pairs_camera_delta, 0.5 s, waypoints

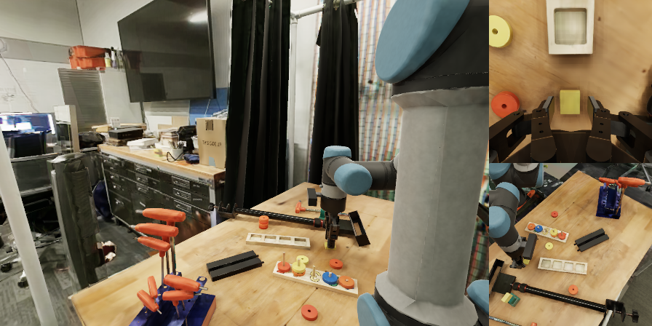R 279 248 779, 2 97 25, 20 -25 95, 42. Camera 465, -2 -97 -24

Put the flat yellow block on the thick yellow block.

position x=+1 y=+8 z=+0 rotation rx=-0.4 ry=+0.0 rz=+0.0 grip=+1
